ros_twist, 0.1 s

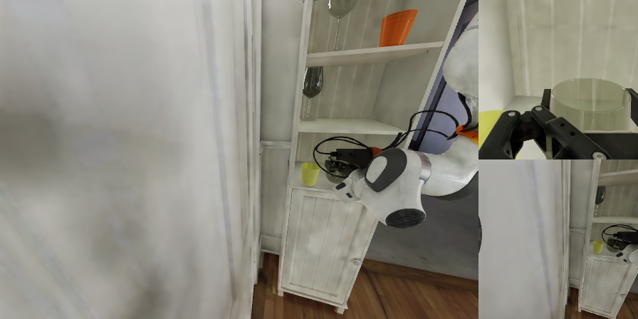R 618 130 120, 98 -18 1, -18 -98 1, 76. Camera 21 557 382, 92 -2 -38, -3 -100 -3

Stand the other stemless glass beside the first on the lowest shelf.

twist: {linear: {x: 0.017, y: -0.003, z: -0.046}, angular: {x: 0.02, y: -0.10, z: -0.03}}
gripper: {position: 0.036}
